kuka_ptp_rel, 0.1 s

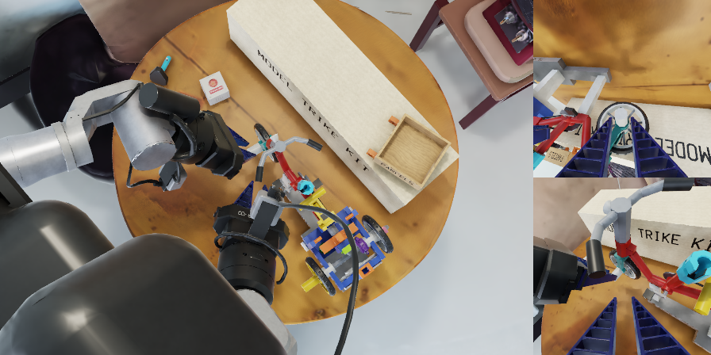R joints -25 -20 83 -87 42 40 8, 269 101 160, 63 55 -54, 51 -83 -25, 21. L joints 6 26 -18 -98 35 46 -92, 303 167 123, 37 -33 -87, 22 94 -26, 25. Camera 166 -33 1312, 11 12 -99, 74 -67 0

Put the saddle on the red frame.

R: GRIP(21.3)
L: PTP_REL {A1 1.49, A2 1.04, A3 0.67, A4 -3.12, A5 0.15, A6 1.35, A7 -0.71}
L: GRIP(24.9)
